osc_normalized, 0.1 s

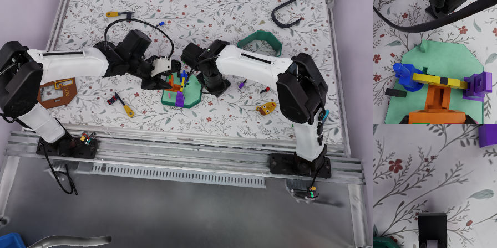R 252 -95 41, 15 -15 -98, -68 -73 1, 9. L 249 70 81, 8 -70 -71, -100 -6 -4, 44. Camera -154 -21 854, 31 2 -95, 8 -100 1

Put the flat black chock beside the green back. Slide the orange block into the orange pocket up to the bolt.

[0.002, 0.001, -0.010, 0.001, 0.001, -0.005, 1.00, -0.004, 0.001, -0.004, -0.003, 0.002, -0.003, 1.00]
